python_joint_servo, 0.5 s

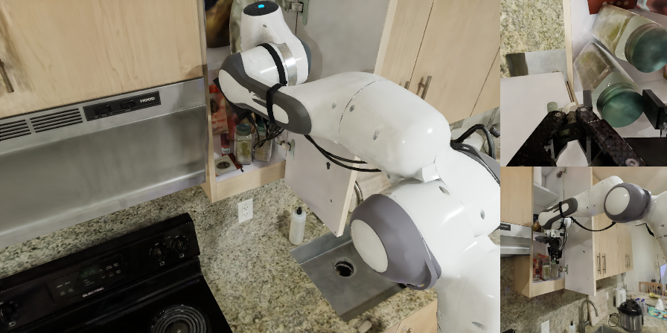R joints 30 16 -27 -78 -3 107 91, 701 45 773, 25 -17 -95, 96 12 24, 54. Camera -60 385 1276, 74 -29 -61, -37 -93 0
arm.servo_j([0.521, 0.276, -0.479, -1.364, -0.047, 1.875, 1.581])
arm.gripper.move(0.054)

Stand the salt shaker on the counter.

arm.servo_j([0.527, 0.272, -0.483, -1.371, -0.050, 1.875, 1.580])
arm.gripper.move(0.014)
